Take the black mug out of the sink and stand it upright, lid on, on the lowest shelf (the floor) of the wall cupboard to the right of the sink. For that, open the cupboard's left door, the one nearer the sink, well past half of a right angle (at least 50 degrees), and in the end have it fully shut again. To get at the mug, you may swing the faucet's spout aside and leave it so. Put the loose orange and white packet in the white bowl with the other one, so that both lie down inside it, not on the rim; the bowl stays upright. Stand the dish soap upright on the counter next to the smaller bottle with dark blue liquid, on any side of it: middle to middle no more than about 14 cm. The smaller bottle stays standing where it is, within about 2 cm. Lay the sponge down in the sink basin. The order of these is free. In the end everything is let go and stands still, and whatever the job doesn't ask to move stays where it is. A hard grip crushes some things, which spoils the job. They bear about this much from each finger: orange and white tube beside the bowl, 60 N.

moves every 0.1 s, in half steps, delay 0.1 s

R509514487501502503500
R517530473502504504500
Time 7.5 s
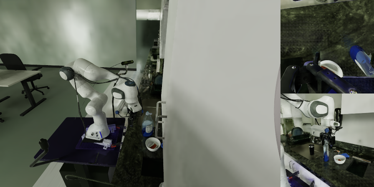C528 R487675452504600506525494597087e378578493

R536558445505508508500
R553580422507512512500
R576602409507514514500
R597618406508512517500
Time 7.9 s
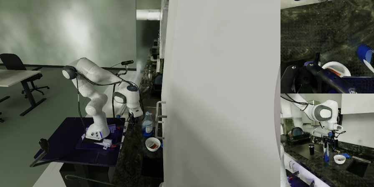C528 R490684445501600508531492595087e391575489

R624618416506510520500
R644616424505510522500
R669592443501506520500
R683572454500502519500
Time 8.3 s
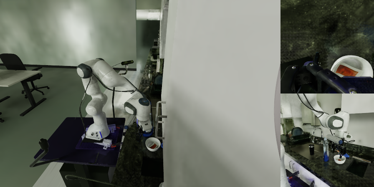C528 R504697436494599511538492592087e418574483

R693542475497498515500
R692520494498496513500
R690506512497498512500
R687502524498500511500
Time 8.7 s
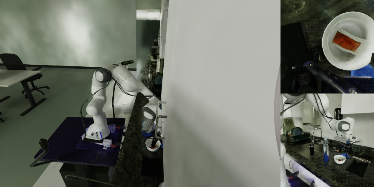C528 R533704433488599508537497593087e448584481

R666516531497502508500
R645534534497502508500
R592554524498502506500
R548564514498504506500
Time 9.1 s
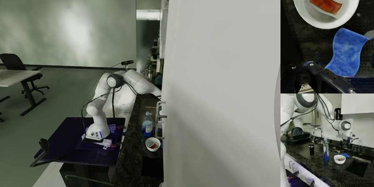C528 R555707438486599506536500593087e463595481

R518548505501504506500
R509524501
R509504501
R509494501
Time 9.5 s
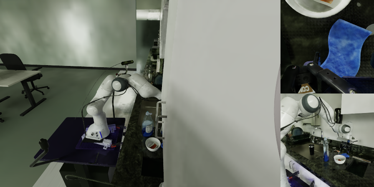C528 R557714438483598505536501593087e468600481

R506494502
hold
hold
R496502499
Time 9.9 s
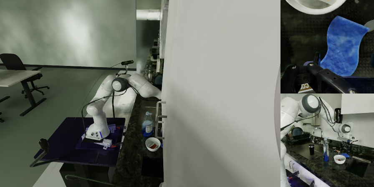C528 R558713438484599506537500593087e468600481

hold
hold
hold
hold
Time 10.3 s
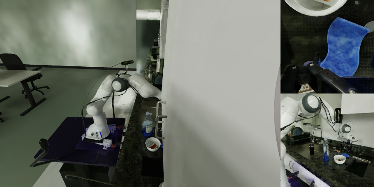C528 R557713438484598507537500593087e469600481

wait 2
R496516502500494500500
R491534503500490500500
R490550505498490499500
R488558507499490497500
R494544506499490494500
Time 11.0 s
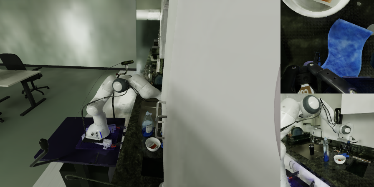C528 R556717439482598507536500593087e470601480

R498528503499492494500
R501512503499492494500
R501504503500494493500
R503502502500494493500
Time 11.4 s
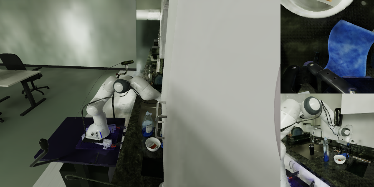C528 R555721439481598506536501593087e471603480

R502502504500494493500
R499500504501494496500
R497498505
R495494504
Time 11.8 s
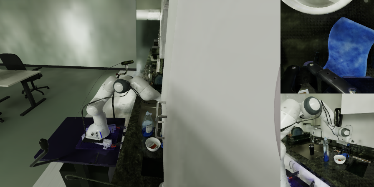C528 R556722439483598505533500594087e471602481

R496494502
R496494502
R497496501
hold
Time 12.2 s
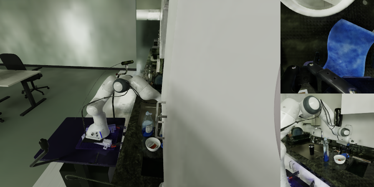C528 R556721439484598506533500595087e470602481

hold
hold
R501502498500500500460
R501502498500500500460
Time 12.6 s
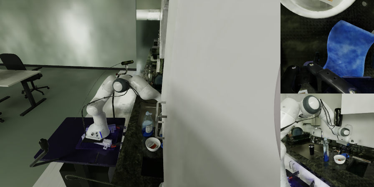C528 R555721439484598506533500594084e470601481

R501502498500500500460
R501502498500500500460
R501502498500500500460
R501502498500500500460
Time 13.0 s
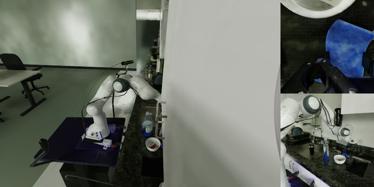C528 R555721439484599506533500594055e470601481

R501502498500500500460
R501502498500500500460
R501480498500500500460
R503458499
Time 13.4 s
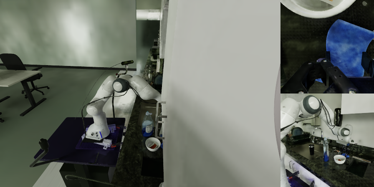C528 R555721439484598506533500594055e469601481

R505422525
R505390551497498501490
R500388600498494503490
R492396638494492506490
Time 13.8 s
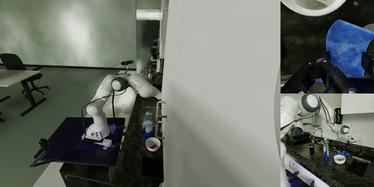C528 R558711444487599507531498595055e466597483

R479430665495490508490
R468458675493490510490
R461488670493490510490
R458504664492490509490
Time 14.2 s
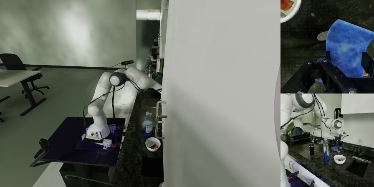C528 R559703468486599506524498597055e461592489

R455518657493490507490
R456528653492490505490
R455542647493492500490
R452554640494492498490
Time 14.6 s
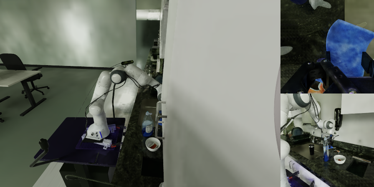C528 R554706495482598505517498599055e458589497

R447572630494492498490
R442586619494494498490
R441606602494496498490
R443624587494498501490
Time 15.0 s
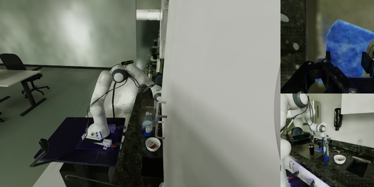C528 R545719520483598504510498600055e458590503

R453640565
R463650550496502499490
R480638527496504499490
R493626515496506499490
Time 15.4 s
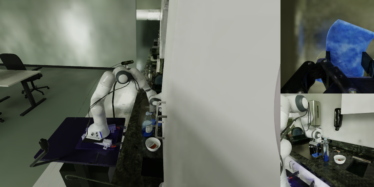C528 R538740529483598503506499600055e463596508

R503594507497506501490
R509570504498508499490
R513548506498506499490
R515538507498506499490
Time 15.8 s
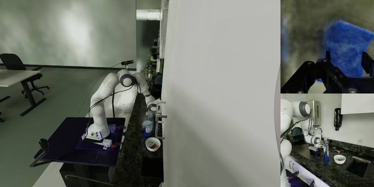C528 R536752529483598502507499600055e469602510

R515524507
R513516506
R513510506
R511508505
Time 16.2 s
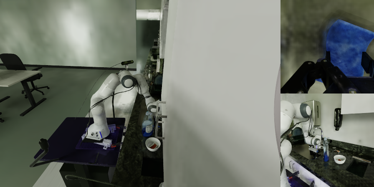C528 R537755529483599502507499600055e471604511

R511506505
R511508505
R509506504
R505506503
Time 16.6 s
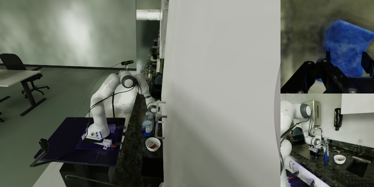C528 R538756530484599502509499600055e471605511

hold
hold
R498498496
R498496496
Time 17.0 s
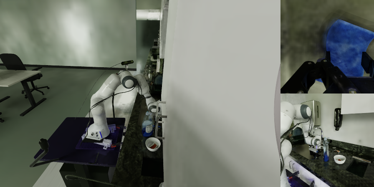C528 R538757530484599502510500600055e472606511

R498496496
R497496498
R496496499
R496496499
R496496499
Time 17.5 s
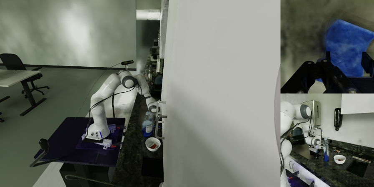C528 R538756530483599502510500600055e471606512

R497496501
R498496499500500500522
R498496499500500500522
R498496499500500500522
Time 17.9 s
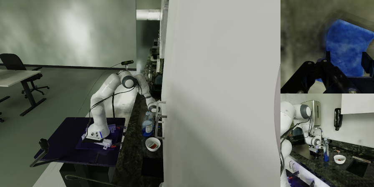C528 R538756530483599502510500600061e471606512

R498496499500500500517
R498496499500500500508
hold
hold
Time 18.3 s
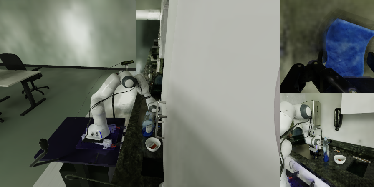C528 R538756530483599502510500600077e471605512

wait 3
R497478501
R497456501
R502414497503492499475
R505380492505484496475
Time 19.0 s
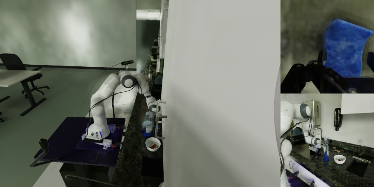C528 R539752530483598502510500600075e469602511

R518364476510466492478
R529358459513452487487
R542366435514442483500
R552376417513438480500
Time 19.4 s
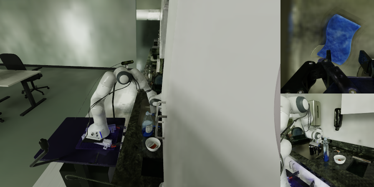C528 R544731527487599505492493599053e461593506

R559394395511436479500
R564406379511438479500
R568424363510440478500
R572438356510442478500
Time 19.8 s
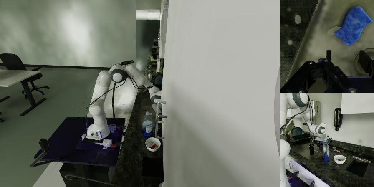C528 R553715510496599509463490592052e455587498

R577450352510444478500
R579460353511444479500
R581466357511440479500
R587474359510438478500
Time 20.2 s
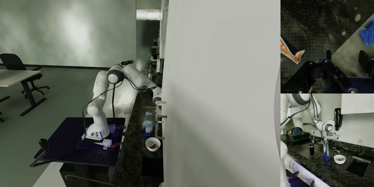C528 R562706486504599513439492578052e455587489

R587484373510436478500
R586494386510434478500
R574504415513434480500
R566510435515432481500
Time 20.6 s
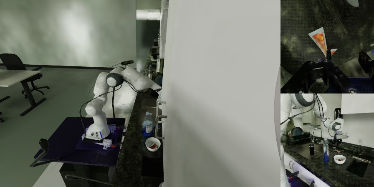C528 R570702468509598519417496555052e458590481

R552530467514438485500
R545548489515444488500
R539564506511462490500
R536574514508478491500
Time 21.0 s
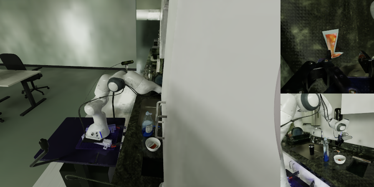C528 R574706465506596527405498530052e462595476

R532558506506488494500
R531536496503494492500
R532518487501498491500
R530510486501498491500
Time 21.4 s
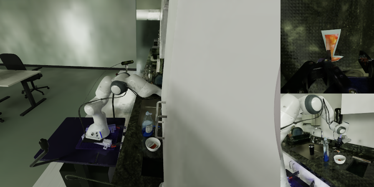C528 R574712468504595530404496526052e465598475

R529508485501498491500
R526510486501498491500
R522512488501500491500
R515512491
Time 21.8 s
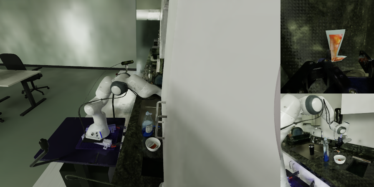C528 R576712467507595529403499526052e466599474

R509508497
R504502501
R502496504
R501496503
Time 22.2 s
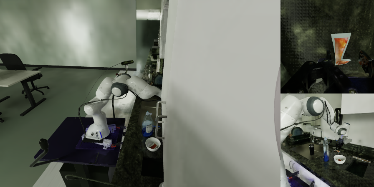C528 R578713466508595530403500526052e467600473

R497496501
R496498499
R496498499
R496498499
R496498499
R496498499
R496498499
R501510503
R504522505
R505536510
R507546514
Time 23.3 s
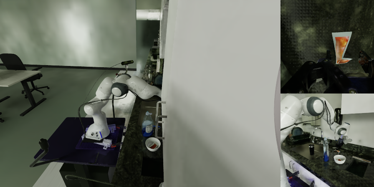C528 R578714466508595530403500526052e467601473

R509548515
R509544515
R507530512
R506518509
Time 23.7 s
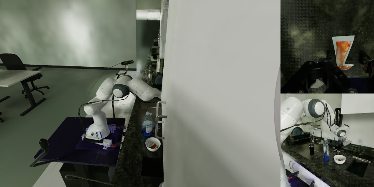C528 R578720468508595530403500526052e469603473

R506510506
R506506506
R506506506
R506508506
